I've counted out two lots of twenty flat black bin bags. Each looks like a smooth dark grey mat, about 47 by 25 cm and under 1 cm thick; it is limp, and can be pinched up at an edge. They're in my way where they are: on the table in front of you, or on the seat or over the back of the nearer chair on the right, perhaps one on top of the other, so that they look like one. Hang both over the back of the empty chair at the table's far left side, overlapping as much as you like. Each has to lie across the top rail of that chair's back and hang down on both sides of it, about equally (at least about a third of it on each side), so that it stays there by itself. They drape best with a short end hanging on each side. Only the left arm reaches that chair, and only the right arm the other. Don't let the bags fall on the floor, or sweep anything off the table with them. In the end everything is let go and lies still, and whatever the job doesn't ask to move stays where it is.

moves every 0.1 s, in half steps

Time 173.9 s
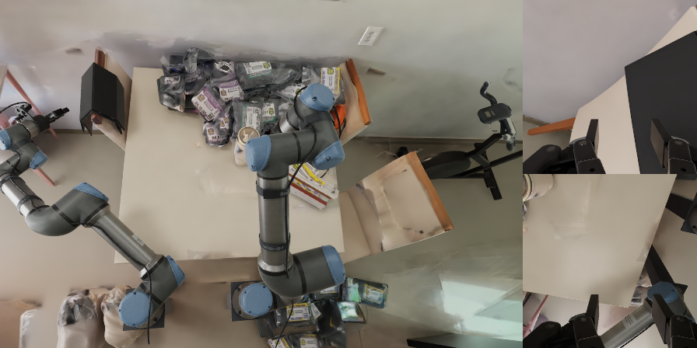C566 R544719352476597492529499404048 L327857461540545580569428505048

hold
hold
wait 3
L481468477
L464438456
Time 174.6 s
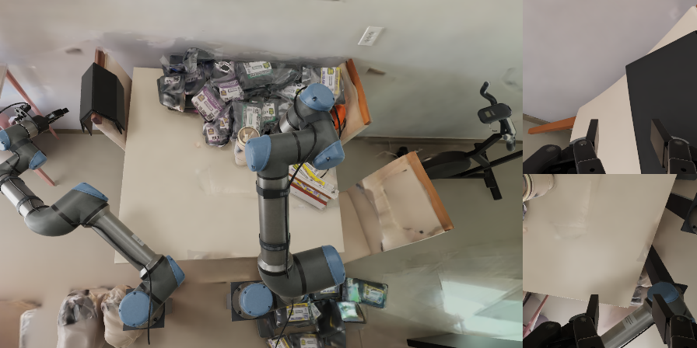C566 R544719352476597492529499404048 L325855459541545580569428506048

L465408438500502510500
L483404437501504518500
L507404434501508528500
L521406433500508534500
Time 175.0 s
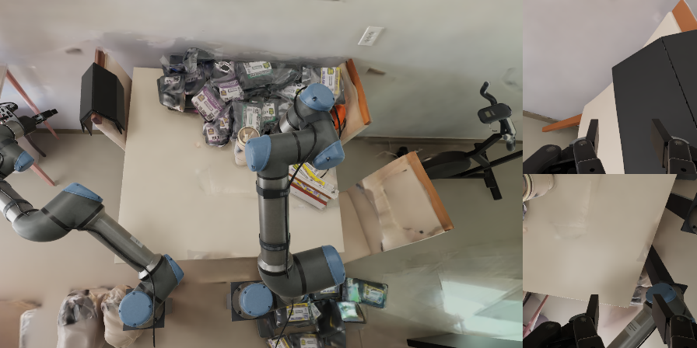C566 R544719352476597492529499404048 L323839447538550578577436504048

L531406433500510540500
L531406433500508540500
L531406433502510538500
L533406432500508538500
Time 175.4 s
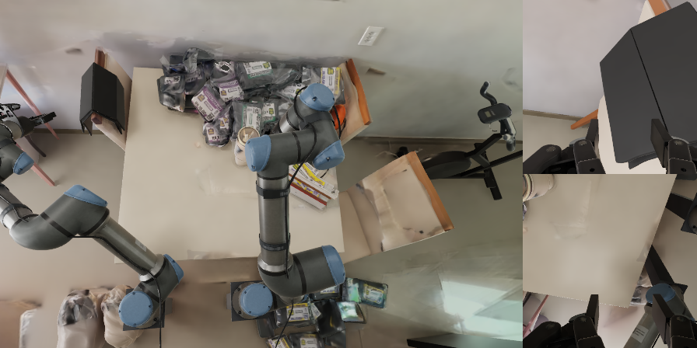C566 R544719352476597492529499404048 L329824435529558576590457499048

L533406432500508540500
L533406432500508540500
L531408435500510540500
L531408433500510538500
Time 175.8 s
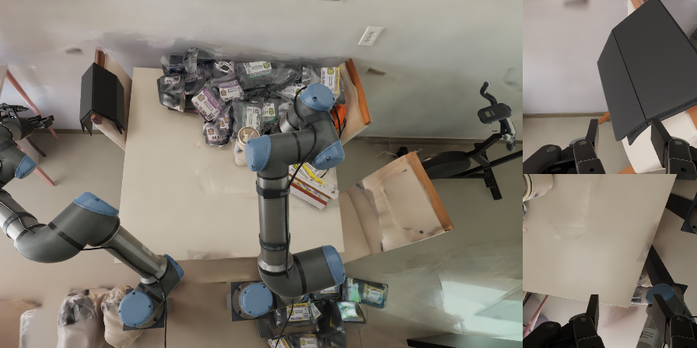C566 R544719352476597492529499404048 L335808422518565574598480494048

L531408433500508538500
L533408432500508538500
L522440457501506526500
L509470482501502512500
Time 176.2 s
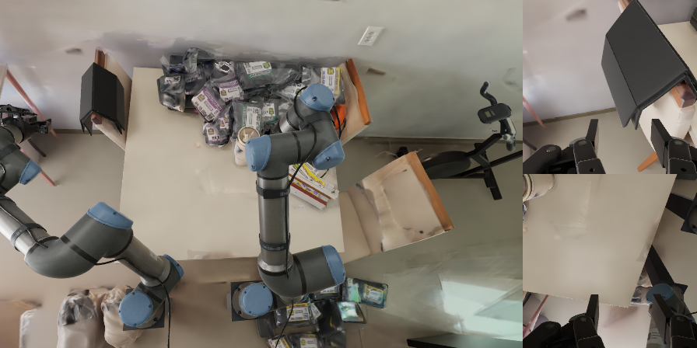C566 R544719352476597492529499404048 L340795412508567573599500489048

L498496498
hold
L502494500
L502494500
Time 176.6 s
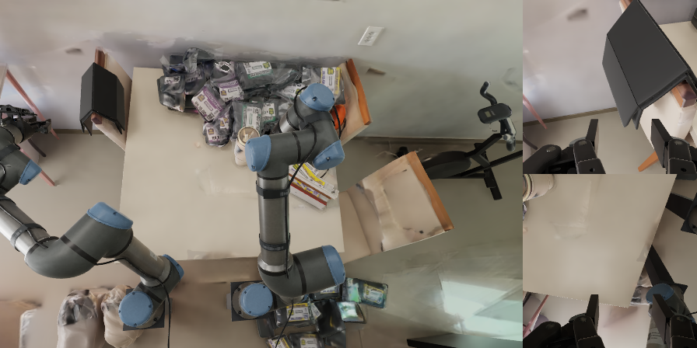C566 R544719352476597492529499404048 L340795412508567573599500490048

L502496500
hold
hold
hold
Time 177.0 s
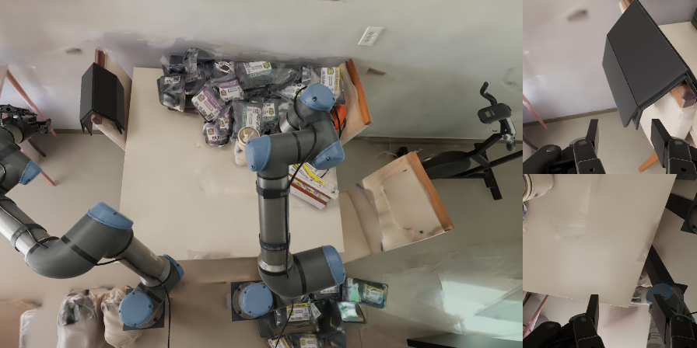C566 R544719352476597492529499404048 L340794412508567574599500490048

hold
hold
hold
hold
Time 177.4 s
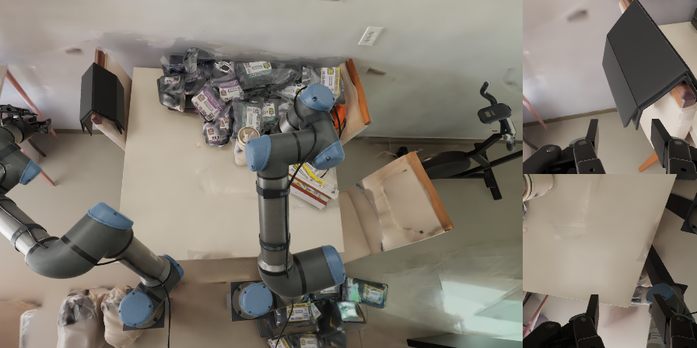C566 R544719352476597492529499404048 L340794412508567574599500490048

hold
hold
hold
hold
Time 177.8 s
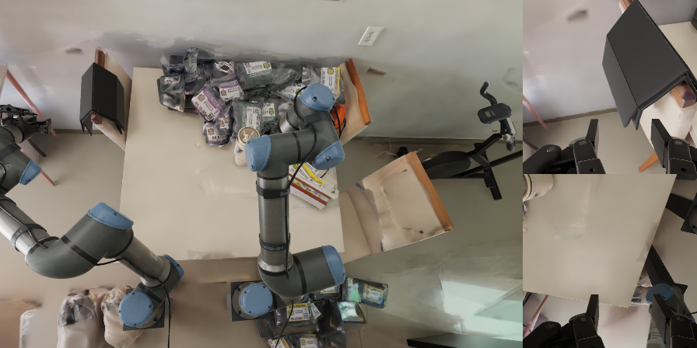C566 R544719352476597492529499404048 L340794412508567574599500490048

done
